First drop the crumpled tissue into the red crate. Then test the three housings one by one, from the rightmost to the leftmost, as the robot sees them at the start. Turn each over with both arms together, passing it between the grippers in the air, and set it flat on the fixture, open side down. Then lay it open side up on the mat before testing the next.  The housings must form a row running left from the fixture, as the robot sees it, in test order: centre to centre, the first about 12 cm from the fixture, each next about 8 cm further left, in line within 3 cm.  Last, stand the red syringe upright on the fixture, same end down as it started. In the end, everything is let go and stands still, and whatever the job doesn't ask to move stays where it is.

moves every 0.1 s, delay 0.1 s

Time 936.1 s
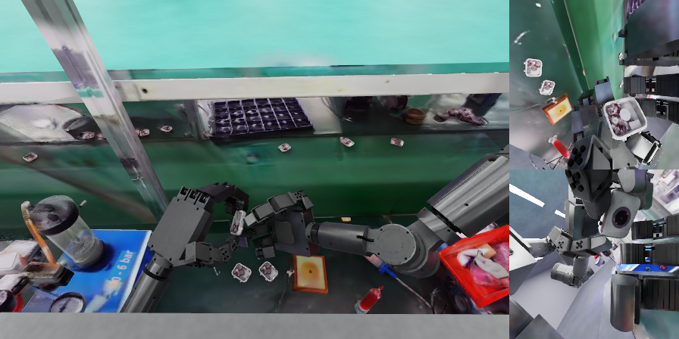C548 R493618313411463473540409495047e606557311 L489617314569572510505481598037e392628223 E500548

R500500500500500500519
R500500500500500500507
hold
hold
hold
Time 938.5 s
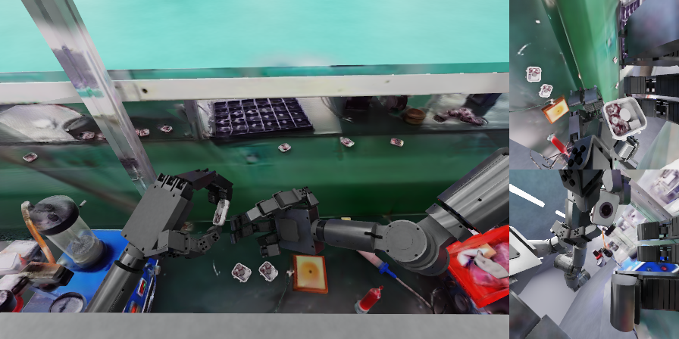C548 R495615313411463473540409495066e608554310 L478609315566574514501480598037e394625211 E500548

L407547523503466529500e494487467
L423534510502473524500e495488473
L468513501501489510500e498494488
L494503499
hold
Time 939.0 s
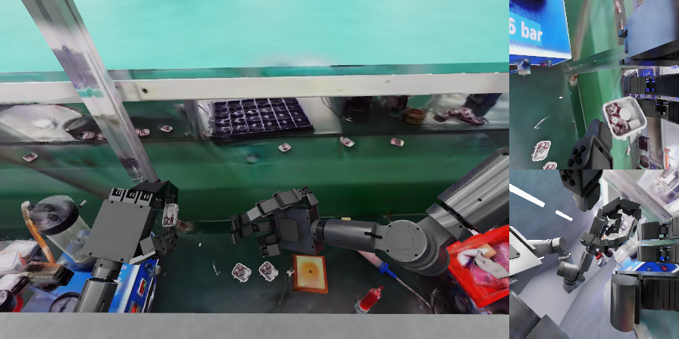C548 R495615313411463473540409495066e608554310 L449623321531588535473473592037e392621202 E500548

hold
hold
L503508500499501503500e504500499
L509529501496502510500e511502500
L517553500492504518500e519503501
L523570495490506523500e524503503
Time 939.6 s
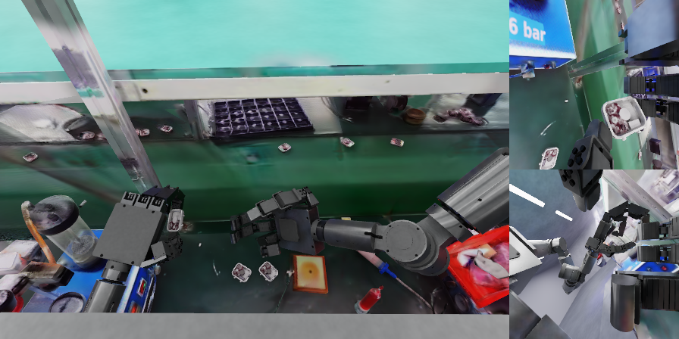C548 R495615313411463473540409495066e608554310 L452632321521593530478474594037e395621202 E500548

L527578490489509525500e527503504
L528577485488511525500e529502504
L527569481489511522500e527501504
L523554480491511516500e520500504
L514531487494507510500e512500503
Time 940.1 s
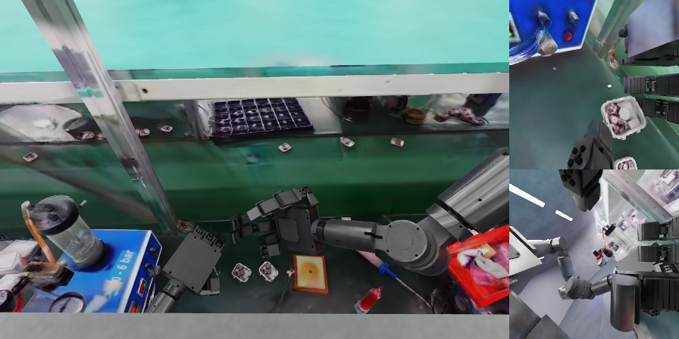C548 R495615313411463473540409495066e608554310 L466672314482598510504491599037e408622203 E500548

L505511495498502504500e505500501
L502502499
hold
hold
hold
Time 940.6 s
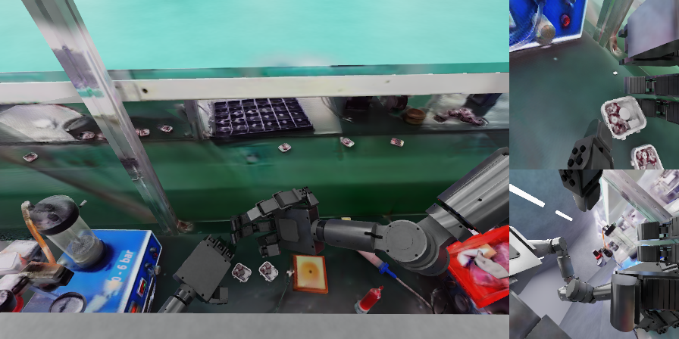C548 R495615313411463473540409495066e608554310 L468677312476597508509494599037e411623205 E500548

L501506500
L501512500
L501514500500500499500
L501509501
L500507501
L500508500
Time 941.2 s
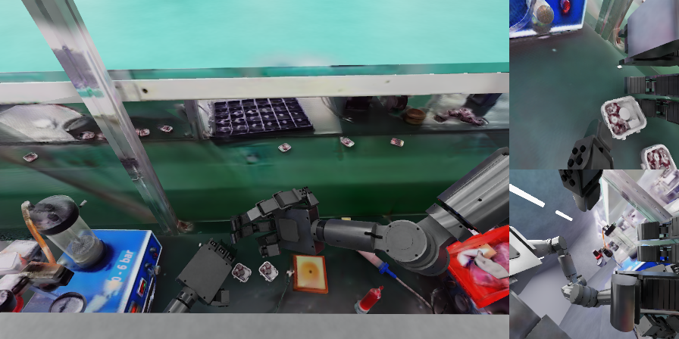C548 R495615313411463473540409495066e608554310 L469682312477597508509494599037e407624208 E500548

L499505500
L500503501
hold
hold
L500498500500500500540
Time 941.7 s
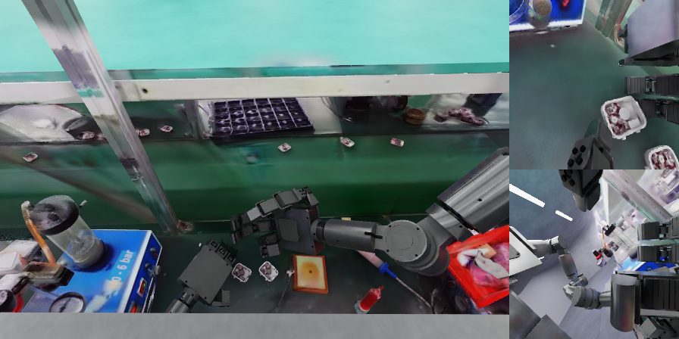C548 R495615313411463473540409495066e608554310 L469684312477597508509493599037e406625210 E500548

L500496500500500500540
L500497499500500500514
L500498500
L500493500
L500488500
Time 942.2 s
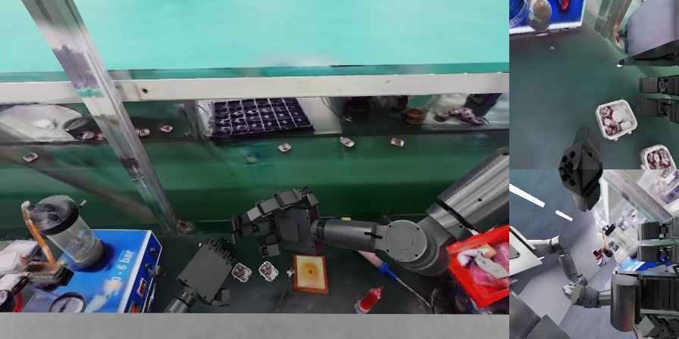C548 R495615313411463473540409495066e608554310 L469681312477597508509493599071e408624209 E500548

L500487499
L500487499
L500487499
L500487499
L500489500
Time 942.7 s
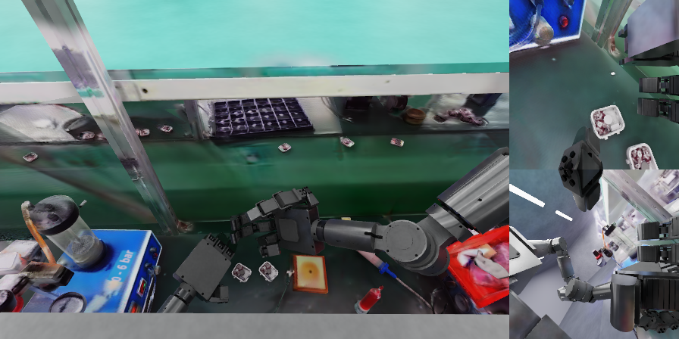C548 R495615313411463473540409495066e608554310 L469674312477597508509493599071e412622204 E500548

L500495500
hold
hold
hold
R501501499502499499500e501501500
R506505497508496497500e502499500
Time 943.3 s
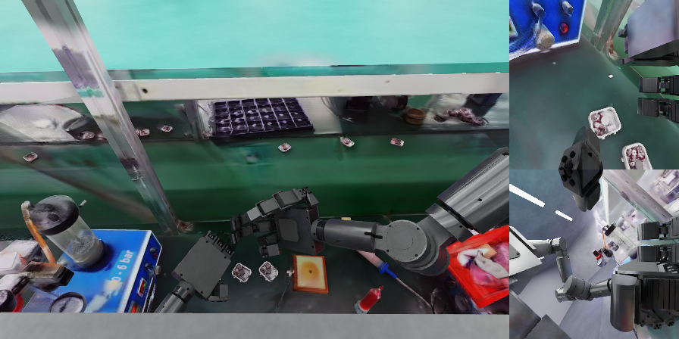C548 R495615312411463472540408494066e608553310 L469672312478597508509494599071e414621202 E500548

R512511495515492493500e502496499
R518517492521488490500e503494499
R524521490527485487500e504493498
R530524488531481485500e505491498
R537526488534479484500e506490497
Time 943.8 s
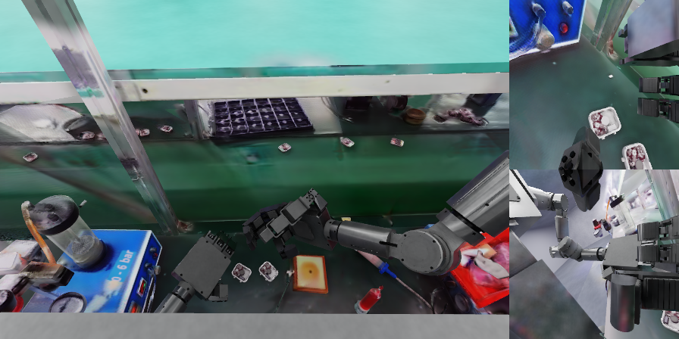C548 R506625307419501441526411462067e610550309 L469672312478597508509494599071e414621202 E500548

R542526488536478483500e506490497
R547525488536476483500e507490496
R551524487535475484500e508489496
R552519487534475485500e508490495
R551513488532476487500e509490495
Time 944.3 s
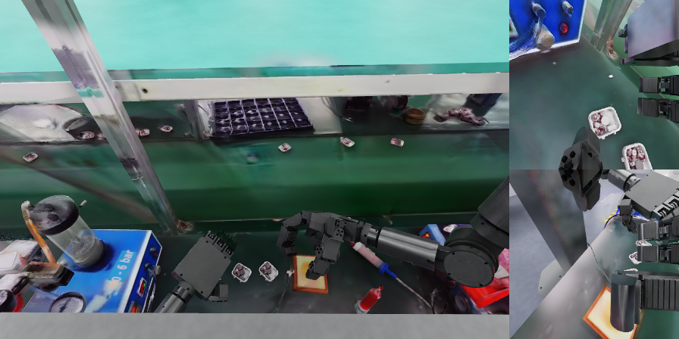C548 R533639300461567437531445423067e614545307 L469672312478597508509494599071e414621202 E500548

R549508488529477489500e509491495
R545505487526478491500e508492495
R540501487522481493500e507493495
R534498489518484495500e507494496
R527496490514487496500e506495496
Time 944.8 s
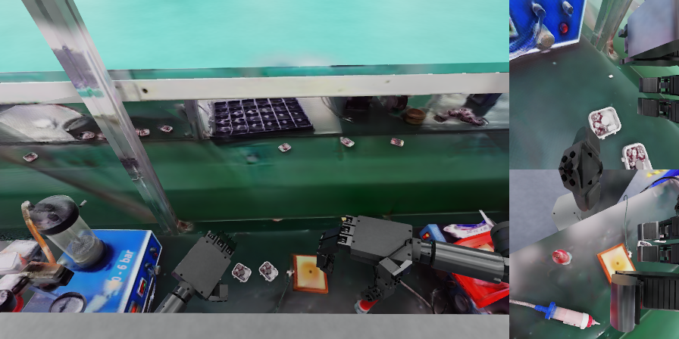C548 R555641294492593465553474420067e618541305 L469672312478597508509494599071e414621202 E500548

R519497492510491498500e504496497
R511498495505495499500e502499499
R504499498e501499499
hold
hold
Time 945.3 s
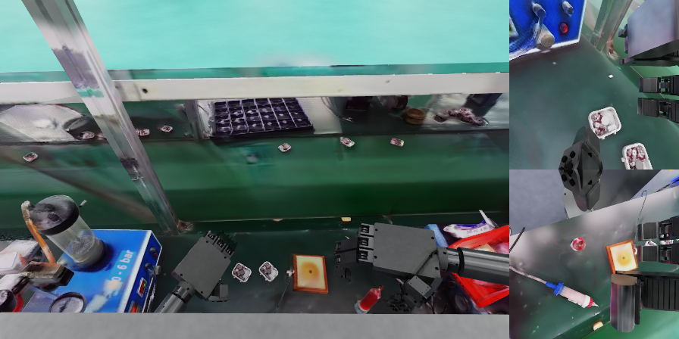C548 R562640292499597477562482424067e619539304 L469672312478597508509494599071e414621202 E500548

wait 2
R507503503508493499500e498502501
R522509507523476496500e491506503
R532511508531464495500e486507504
R527507503523469497500e489506503
R511502499508487500500e495503502
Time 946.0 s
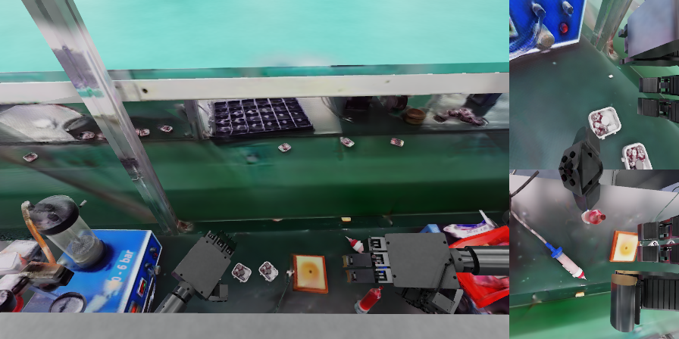C548 R572643295506599511585501448067e616541305 L469672312478597508509494599071e414621202 E500548

R501500499
hold
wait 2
R499503500500500500493
R498507501500500500493
R498507501
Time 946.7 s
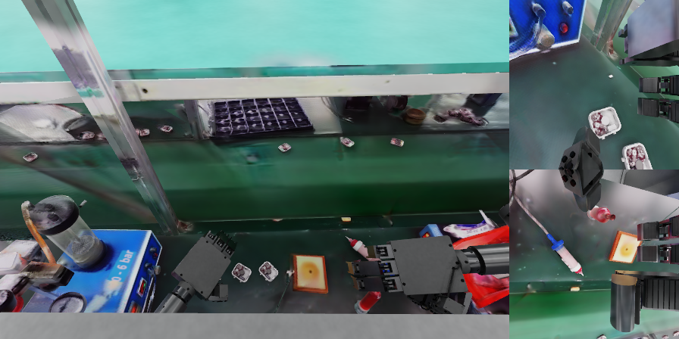C548 R573645295505599515589503454059e615543306 L469672312478597508509494599071e414621202 E500548

R498505500
R499505500
R500506500
R500505499
R500504499
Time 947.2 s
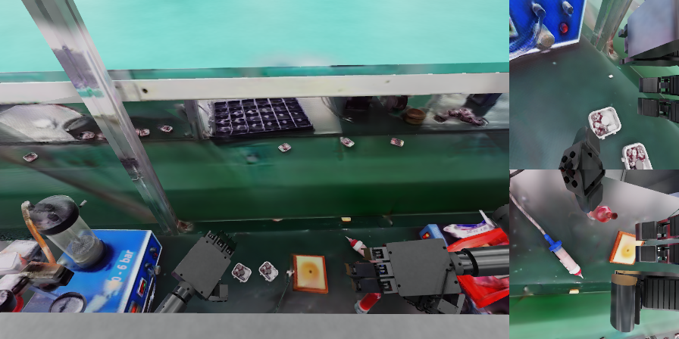C548 R573647294505599515589503454060e615546306 L469672312478597508509494599071e414621202 E500548

R500504500
R500504500
R500504500
R500503500
R500503499
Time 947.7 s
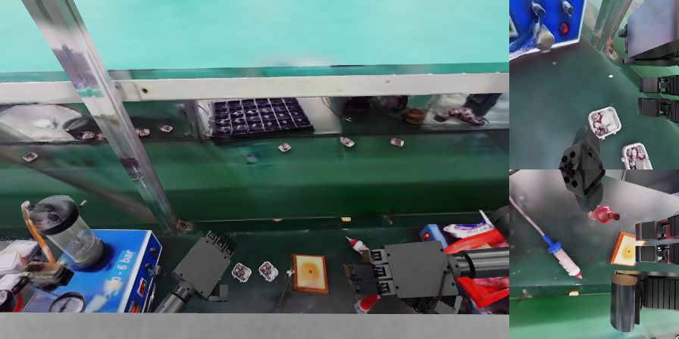C548 R573649294505599515589503455060e615548307 L469672312478597508509494599071e414621202 E500548

R500503500
R500502500
R500502500
R500503500
R500503499
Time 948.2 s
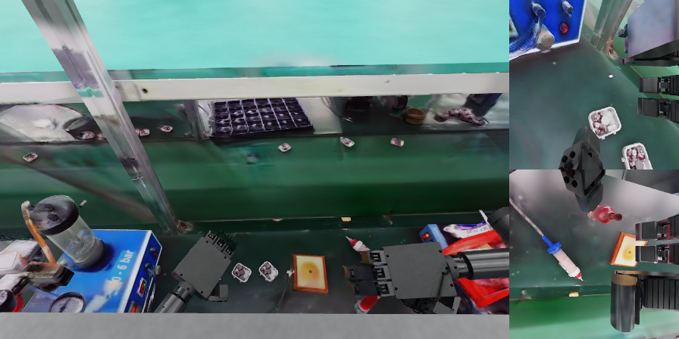C548 R573651294505599515589503455060e615549307 L469672312478597508509494599071e414621202 E500548

R501503499
R500502500
R500502500
R500503500
hold
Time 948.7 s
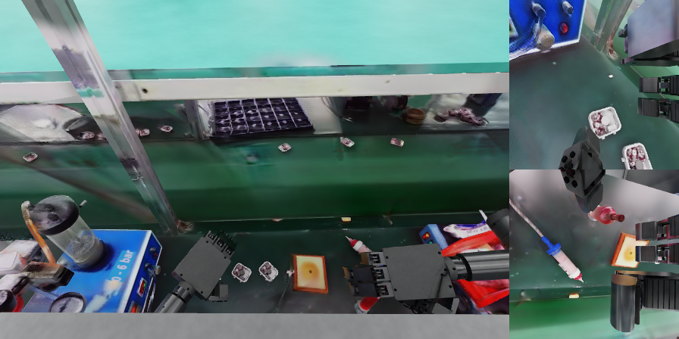C548 R573652294505599515589503455060e615551307 L469672312478597508509494599071e414621202 E500548

hold
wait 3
R500506500
R500512500
R501510500
R501510499500500500495
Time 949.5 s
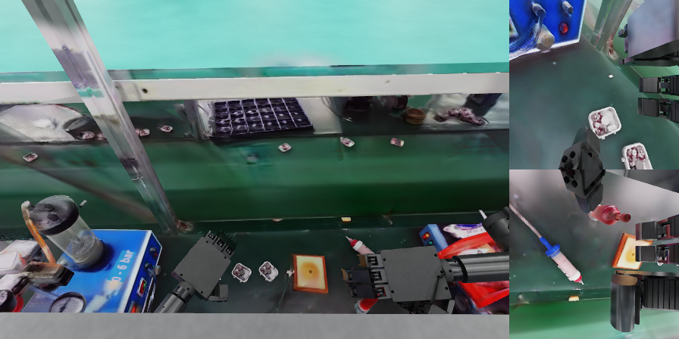C548 R573655294505599515589503455060e615555307 L469672312478597508509494599071e414621202 E500548

R500513499500500500495
R500514498
R501514498
R501514499
R500511499
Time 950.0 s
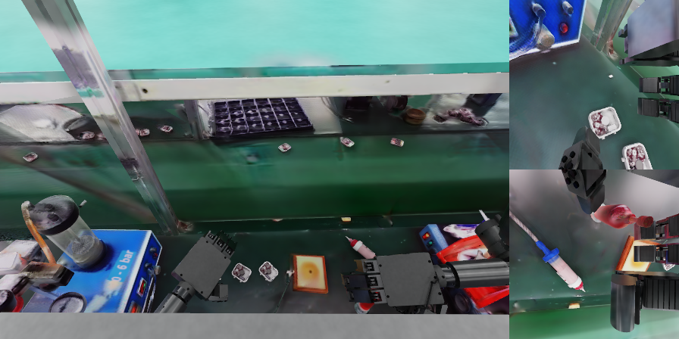C548 R573662294505599515589503455054e615560307 L469672312478597508509494599071e414621202 E500548

R500506499500500500484
R500504499500500500484
R500502500500500500481
R500500500500500500477
hold
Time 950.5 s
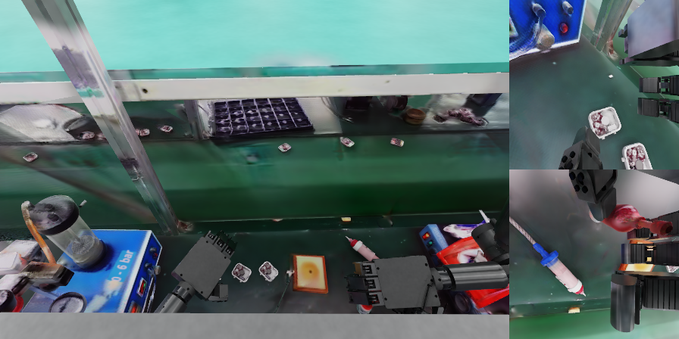C548 R573665293505599515589503455017e615563307 L469672312478597508509494599071e414621202 E500548

hold
hold
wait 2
R500494500
R500488500
R500487501
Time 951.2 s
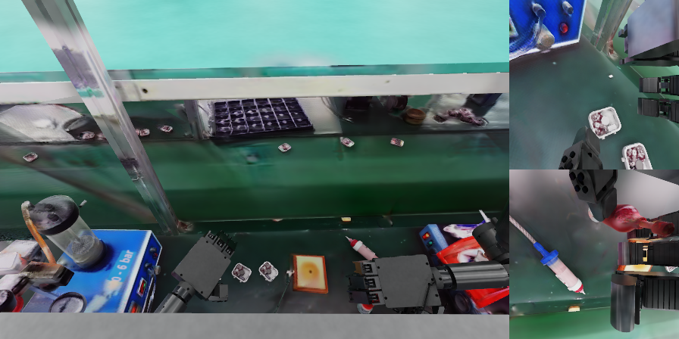C548 R573662294505599516589503454018e615561307 L469672312478597508509494599071e414621202 E500548

R500486501
R500486500
R500486500
R500487500
R500487500
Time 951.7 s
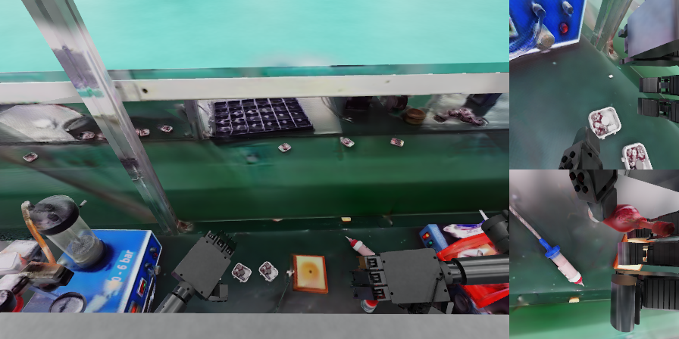C548 R573655294505599516589503454018e615555307 L469672312478597508509494599071e414621202 E500548

R501492500
R500498501
hold
hold
R500498500500500500540
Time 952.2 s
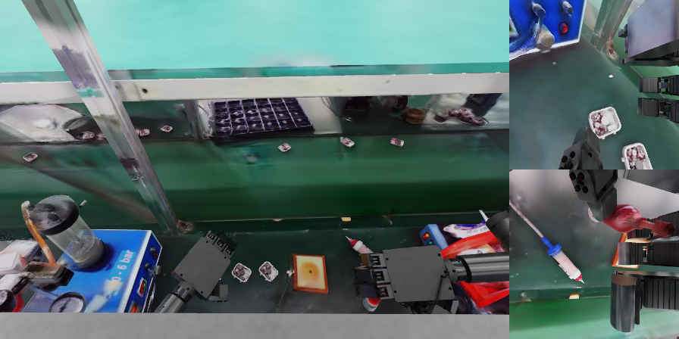C548 R573653294505599516589503454018e615551307 L469672312478597508509494599071e414621202 E500548

R500497500500500500540
R500492500500500500524
R500488500500500500511
R500487500
R500486500
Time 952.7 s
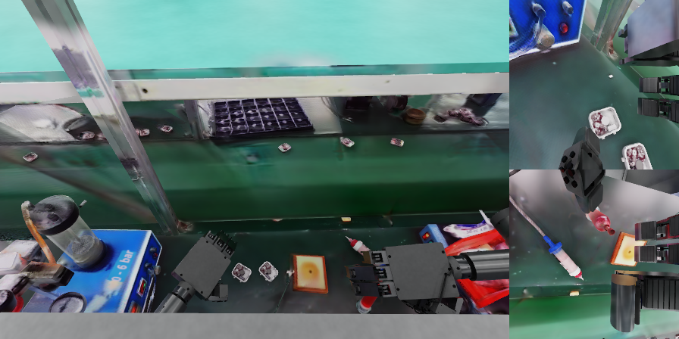C548 R573649294505599516589503454058e615547306 L469672312478597508509494599071e414621202 E500548

R500486500
R500486500
R500492501
R500498501
hold
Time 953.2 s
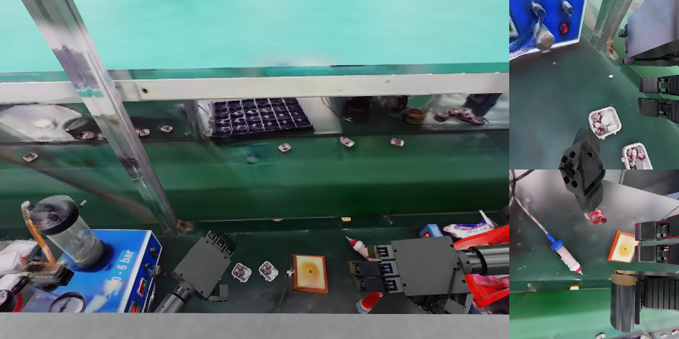C548 R573643294505599516589503454058e615541305 L469672312478597508509494599071e414621202 E500548

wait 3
R501504501
R502507502
R502507502
R502506502
R502505502
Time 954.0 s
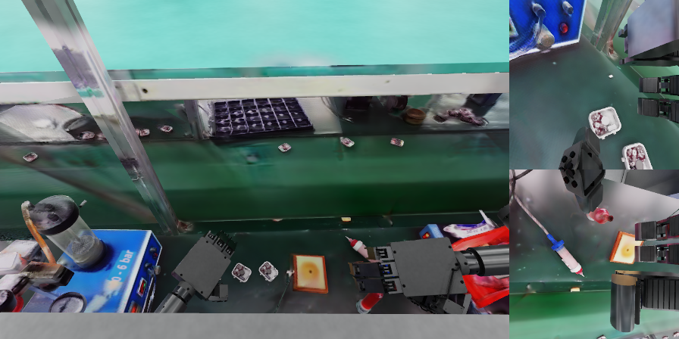C548 R574646294505599516589503455058e615544306 L469672312478597508509494599071e414621202 E500548

R501505501
R500505500
R500505500
R500505500
R500504500
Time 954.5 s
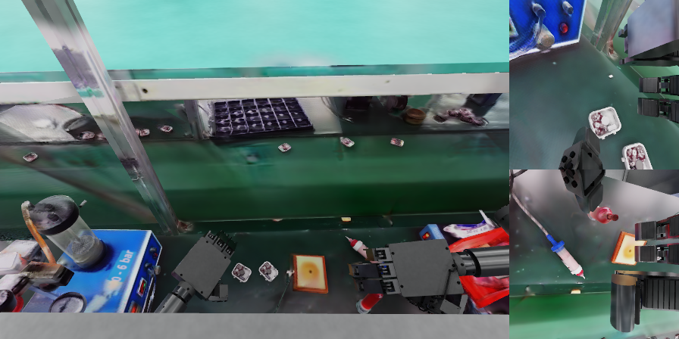C548 R574648295505599515589503455058e616546306 L469672312478597508509494599072e414621202 E500548

R500503499
R500503500
R500503500
R500503500
R500503500
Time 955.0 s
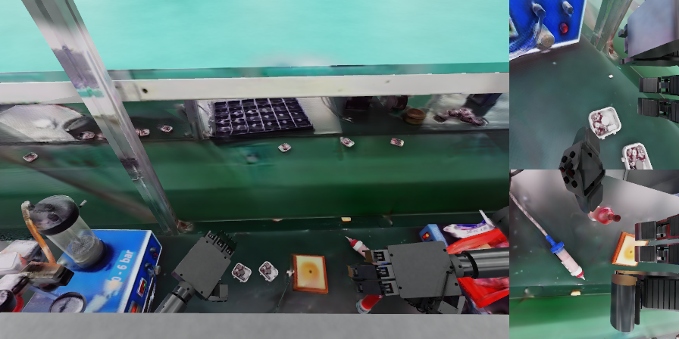C548 R574650294505599515589503455058e616548306 L469672312478597508509494599072e414621202 E500548

R501503500
R501502500
R500502500
R500503500
R500503500
